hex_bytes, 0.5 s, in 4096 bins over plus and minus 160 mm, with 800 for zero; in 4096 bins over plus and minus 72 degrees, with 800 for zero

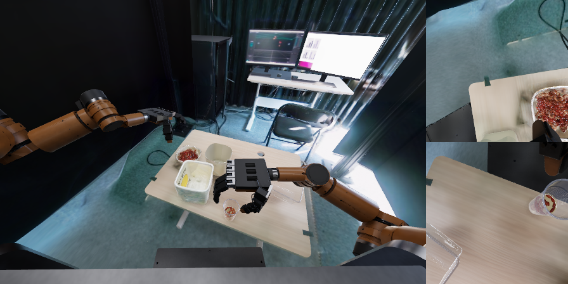R 94 554 278, -4 97 -24, 76 -12 -64, 89, tips -95 -65 156, -131 -158 152, -107 -179 150, -37 -90 43, -18 -109 35. L -236 511 648, 11 96 -26, -20 28 94, 151, tips -93 47 167, -182 207 116, -158 230 113, -37 90 42, -18 109 36. Base. Camera 697, 1 65 76, 100 -2 0

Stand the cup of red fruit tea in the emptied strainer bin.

7D97E384F8068047EC68A800800800800800800800800800800800800800800800800800800800800800006800800800800800800800800800800800800800800800800800800
